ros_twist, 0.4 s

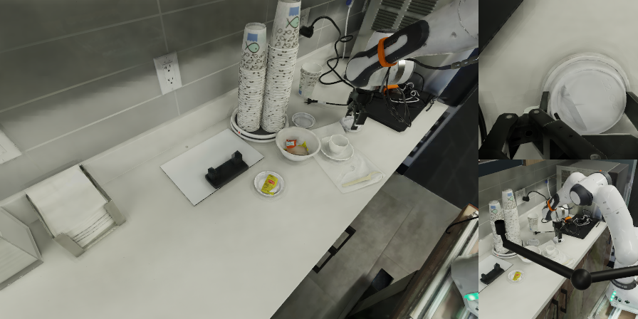R 560 -229 13, -5 -1 -100, -75 67 3, 78. Camera 269 607 620, 50 -43 -75, -63 -78 3

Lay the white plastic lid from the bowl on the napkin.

twist: {linear: {x: 0.001, y: -0.001, z: 0.000}, angular: {x: -0.01, y: 0.00, z: 0.00}}
gripper: {position: 0.088}
